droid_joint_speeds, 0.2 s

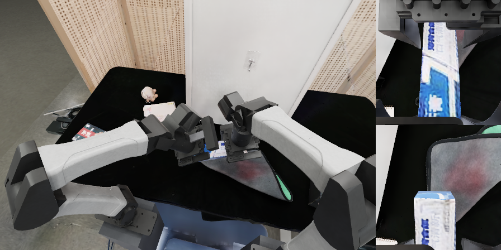R joints 41 95 79 -63 13 105, 268 -17 133, 29 -6 -96, -88 -41 -24, 73. L joints -36 65 47 -36 5 32, 225 95 126, 42 -42 -81, -88 -41 -24, 52. Camera -114 -3 725, 59 18 -78, 28 -96 -1

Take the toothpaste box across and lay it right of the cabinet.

[0.00, 0.04, -0.05, 0.09, 0.00, 0.00, 0.01, 0.00, 0.00, 0.00, 0.00, 0.00, 0.00, 0.70]
